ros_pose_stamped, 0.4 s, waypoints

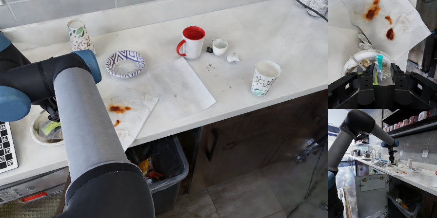R 685 142 127, 4 -24 -97, -99 -17 0, 29. Camera 151 8 759, 57 -19 -80, -31 -95 0
pose: {position: {x: 0.6849, y: 0.1416, z: 0.1266}, orientation: {x: 0.759, y: -0.639, z: 0.093, w: 0.080}}
gripper: {position: 0.0289}

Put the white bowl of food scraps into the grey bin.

pose: {position: {x: 0.6731, y: 0.1587, z: 0.1014}, orientation: {x: 0.729, y: -0.667, z: 0.147, w: -0.038}}
